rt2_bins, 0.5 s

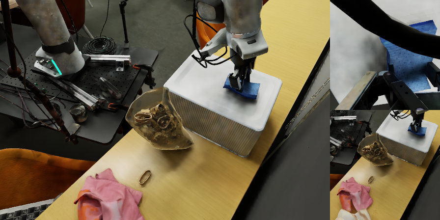R 749 5 184, 27 3 -96, 29 95 11, 50. Camera 665 -552 683, -21 58 -79, 94 33 0

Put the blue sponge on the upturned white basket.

0 128 128 128 128 127 128 37
